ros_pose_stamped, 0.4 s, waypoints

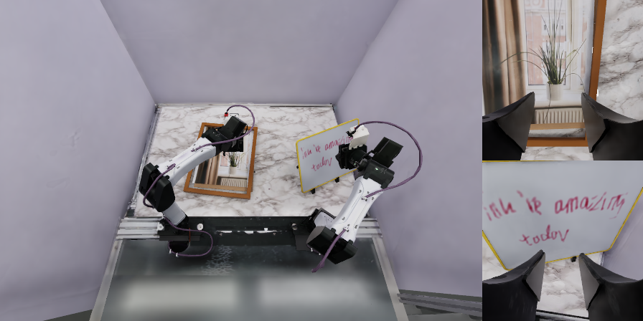R 231 -379 273, 83 10 -54, 23 -96 17, 45. L 329 68 189, 66 -11 -74, -7 -99 9, 60. Camera -187 38 959, 49 -1 -87, 0 -100 1
right_pose: {position: {x: 0.2310, y: -0.3793, z: 0.2732}, orientation: {x: 0.867, y: 0.142, z: 0.477, w: 0.022}}
right_gripper: {position: 0.0450}
left_pose: {position: {x: 0.3289, y: 0.0684, z: 0.1889}, orientation: {x: 0.934, y: -0.016, z: 0.354, w: 0.053}}
left_gripper: {position: 0.0603}

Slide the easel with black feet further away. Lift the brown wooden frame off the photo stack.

right_pose: {position: {x: 0.2271, y: -0.4301, z: 0.1582}, orientation: {x: 0.894, y: 0.202, z: 0.399, w: -0.027}}
right_gripper: {position: 0.0440}
left_pose: {position: {x: 0.3414, y: -0.0105, z: 0.1178}, orientation: {x: 0.965, y: -0.058, z: 0.256, w: 0.014}}
